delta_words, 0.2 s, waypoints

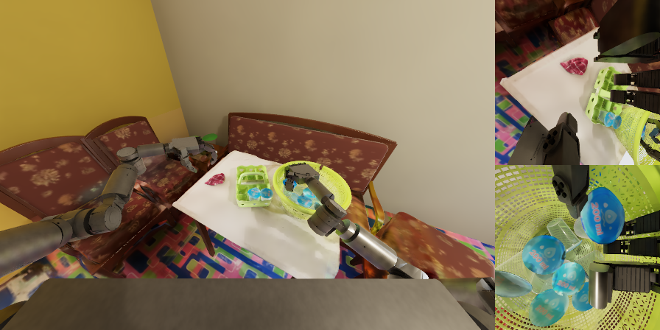R 229 534 493, -15 99 0, -39 -6 -92, 43, tips -59 -65 137, -74 -124 140, -43 -128 132, -6 -90 64. L -222 430 532, 14 96 -22, 62 9 78, 77, tips -58 70 138, -73 153 129, -54 184 130, -11 105 32. Base. Camera 664, 0 63 78, 100 -1 0

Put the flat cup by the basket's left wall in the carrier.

R right 1 up 11 tipaway 0 close 1t500500500i500500500m500500500r500500500 L right 0 open 2t500500500i500499500m500499500r500500500 B500500500
